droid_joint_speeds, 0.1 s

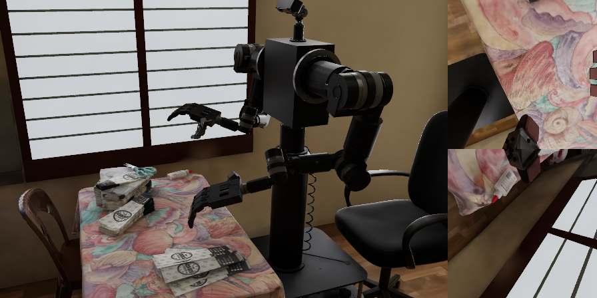R joints 95 -78 -132 -109 -90 86 63, 353 -473 239, 93 1 -38, 1 -100 0, 117, tips -37 84 167, 68 210 227, 65 238 202, 65 257 170. L joints 89 105 95 87 148 29 34, 382 123 86, -3 -96 -28, -69 -19 70, 117, tips -34 -91 164, 54 -218 212, 49 -244 186, 50 -261 152. Camera 947 1677 957, -32 -88 -34, -94 34 0

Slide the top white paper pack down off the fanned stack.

[0.00, 0.00, 0.00, 0.00, 0.00, 0.00, 0.00, 0.00, 0.000, 0.000, 0.000, 0.000, 0.000, 0.000, 0.000, 0.000, 0.000, 0.000, 0.000, 0.000, -0.09, -0.08, -0.05, 0.00, -0.05, 0.08, -0.04, 0.04, 0.000, 0.000, 0.000, 0.000, 0.000, 0.000, 0.000, 0.000, 0.000, 0.000, 0.000, 0.000]
